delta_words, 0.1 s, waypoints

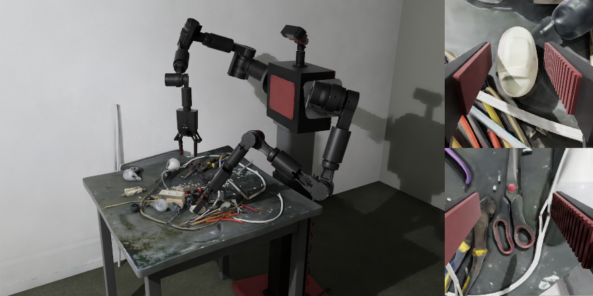R -163 745 1957, 0 100 -1, -96 0 30, 64. L -99 827 1569, -56 83 7, 13 0 99, 48. Camera 850, 0 34 94, 100 0 0

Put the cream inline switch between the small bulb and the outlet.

R right 0 tipaway 0 open 2 L right 0 tipaway 0 close 13
